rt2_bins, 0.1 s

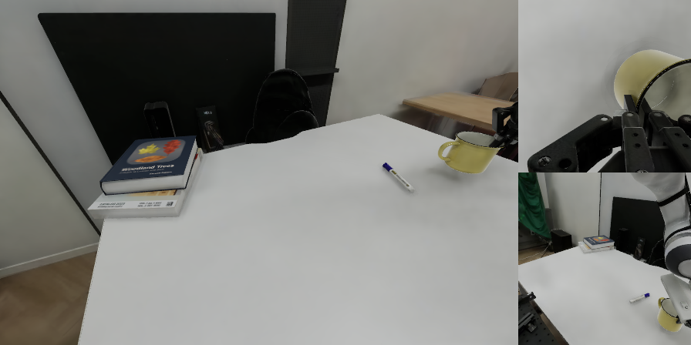R 477 -307 113, 16 12 -98, 70 69 20, 8. Camera 298 447 377, 75 -33 -58, -42 -91 -2

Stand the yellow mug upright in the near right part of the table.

0 128 127 124 128 128 127 254
